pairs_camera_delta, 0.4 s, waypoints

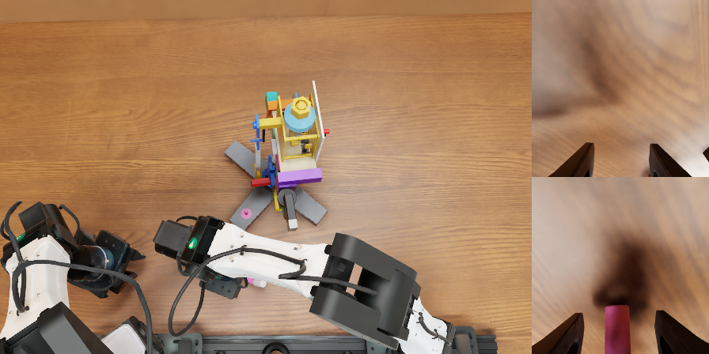R -61 185 875, 9 37 93, 35 -88 32, 47. L -248 166 855, 39 20 90, 39 -92 3, 36. Camera 913, 0 -34 -94

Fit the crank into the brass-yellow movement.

R: position x=+6 y=+4 z=+4 rotation rx=-0.4 ry=+0.3 rz=-1.1 grip=+1 | L: position x=+0 y=+0 z=+0 rotation rx=+0.1 ry=+0.1 rz=+0.0 grip=+1
